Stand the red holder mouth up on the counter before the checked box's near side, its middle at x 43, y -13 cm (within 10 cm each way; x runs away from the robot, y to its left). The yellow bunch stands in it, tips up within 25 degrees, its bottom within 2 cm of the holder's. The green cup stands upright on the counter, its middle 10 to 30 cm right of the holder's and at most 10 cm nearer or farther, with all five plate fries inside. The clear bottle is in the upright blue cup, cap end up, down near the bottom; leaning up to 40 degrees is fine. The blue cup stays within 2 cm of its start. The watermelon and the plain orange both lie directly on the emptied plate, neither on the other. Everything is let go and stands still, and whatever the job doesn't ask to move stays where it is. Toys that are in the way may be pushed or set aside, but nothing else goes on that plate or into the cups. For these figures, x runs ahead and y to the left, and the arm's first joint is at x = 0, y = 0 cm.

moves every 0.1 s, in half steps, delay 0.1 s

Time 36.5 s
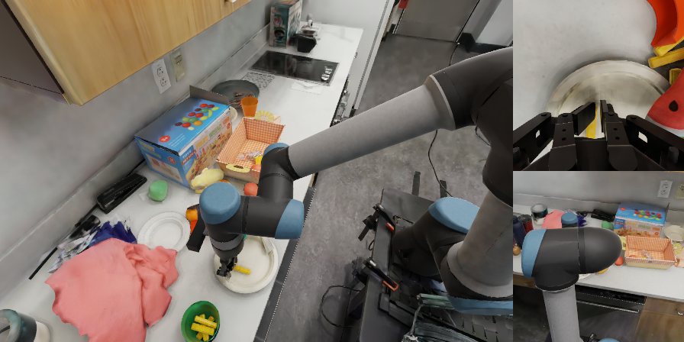C548 R483664314501600500526500597026

R553428475500522502500
R545446478500516502500
R531462482500512502500
R517476487500506502500
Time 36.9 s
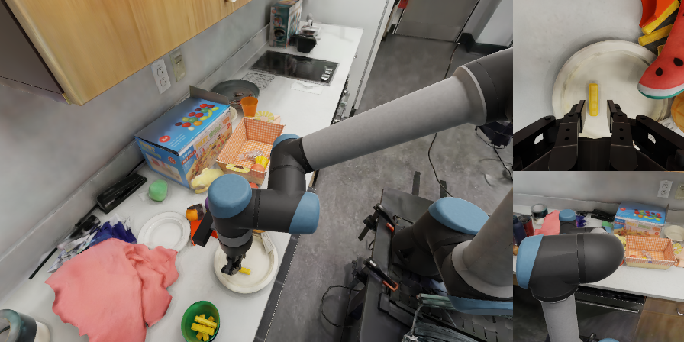C548 R488657312501600500533500594026

R510484491
R504488494
R502490494
R502492496
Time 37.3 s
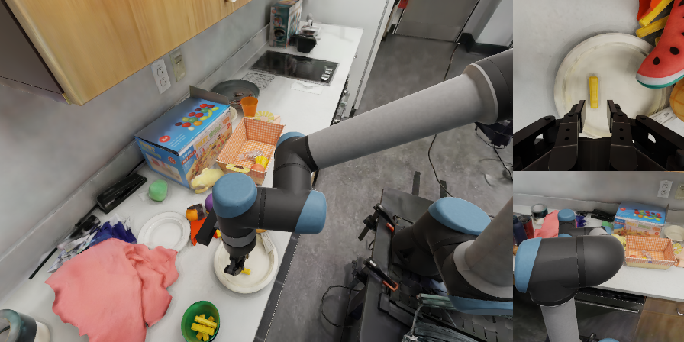C548 R490656311501600500535500594026

R500494496
hold
hold
hold
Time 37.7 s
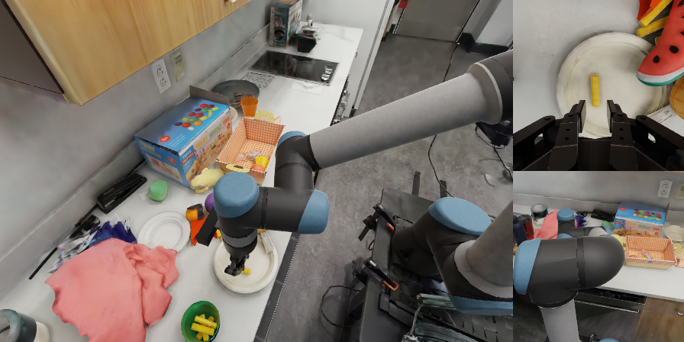C548 R490655310500600500535500594026

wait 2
R496522502
R494540502500498500500
R492558502500496500500
R490572503
R490570503500494500500
